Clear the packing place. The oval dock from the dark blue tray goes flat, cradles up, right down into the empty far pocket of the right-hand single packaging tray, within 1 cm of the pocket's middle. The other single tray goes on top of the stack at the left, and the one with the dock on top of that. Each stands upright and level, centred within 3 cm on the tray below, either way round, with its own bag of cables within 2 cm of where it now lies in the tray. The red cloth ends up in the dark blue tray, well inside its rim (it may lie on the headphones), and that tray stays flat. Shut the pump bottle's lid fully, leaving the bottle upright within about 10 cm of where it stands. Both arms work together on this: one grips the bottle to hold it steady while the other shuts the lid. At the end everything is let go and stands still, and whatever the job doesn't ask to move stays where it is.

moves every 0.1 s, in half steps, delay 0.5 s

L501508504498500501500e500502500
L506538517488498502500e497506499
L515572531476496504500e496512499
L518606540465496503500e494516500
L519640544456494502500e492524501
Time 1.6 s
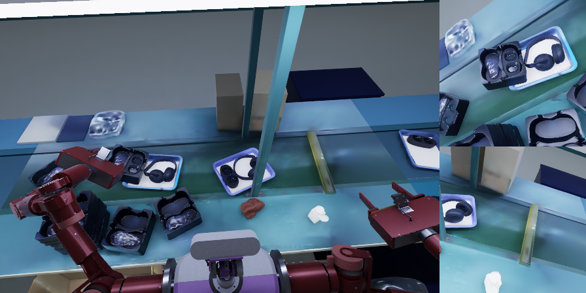C550 R616660339490538592594474521092e686696271 L400664373494565576587540472092e341676335

L517670538450490502500e492528501
L511694526443488500500e492530501
L505710509438486498500e492534501
L499716490437482496500e492536501
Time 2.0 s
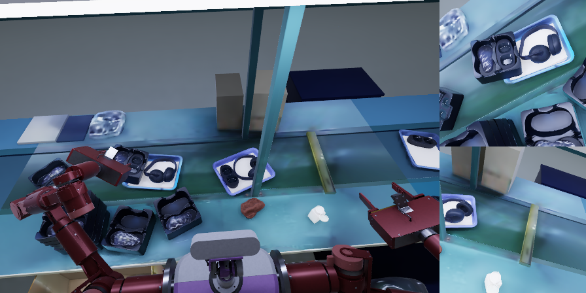C550 R616660339490538592594474521092e686696271 L404680380492578563587536467092e340678335

L492714469439478495500e492536501
L487704449442474497500e492538501
L484684436446474497500e494536502
L484658429453476497500e494532500
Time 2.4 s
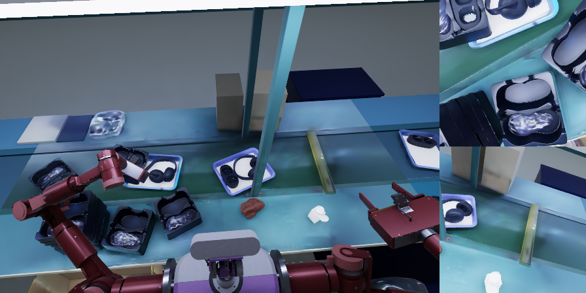C550 R616660339490538592594474521092e686696271 L407715385489594531590523462092e339684335

L484628434461478498500e494528500
L486592446473482501500e496522499
L492554463484490501500e497514499
L496520482492496501500e500506500
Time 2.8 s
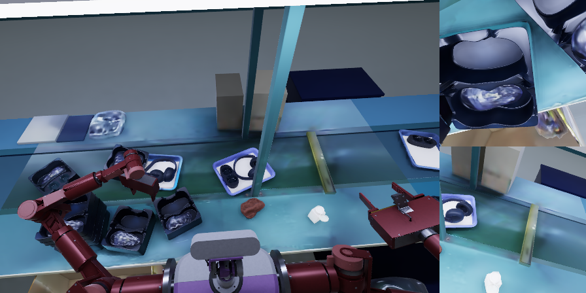C550 R616660339490539592594474521092e686696271 L406757377491599489596505473092e337690335

L496506493
L496502495
L498502494
L499502496
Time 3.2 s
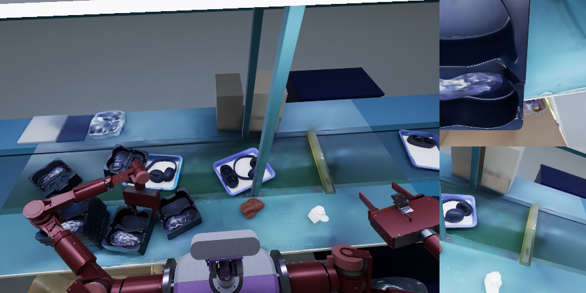C550 R616660339490539592594474521092e686696271 L403777367495595468599500485092e337695335

L497502497
L499502496
L503512497498500501460
L506524498500500500460
L503518497500500500473
L504518499500500500487
L506524498500500500494
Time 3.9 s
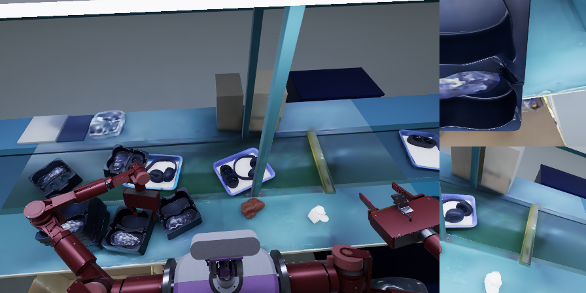C550 R616660339490539592594474521092e686696271 L403778366495594467599500485092e337696336

L501518497
L499516498
L502522499e501524502
L502526499e501528502
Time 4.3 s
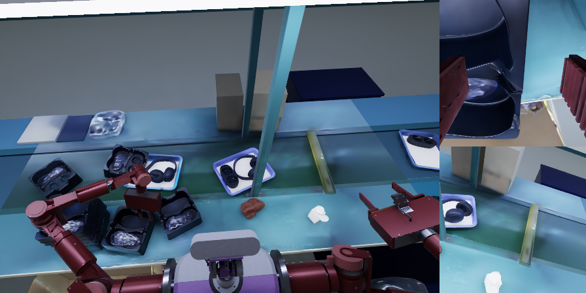C550 R616660339490538592594474521092e686696271 L404781366495594467599500485047e337697336

L499528498
L499526498
L500526500
L500526500
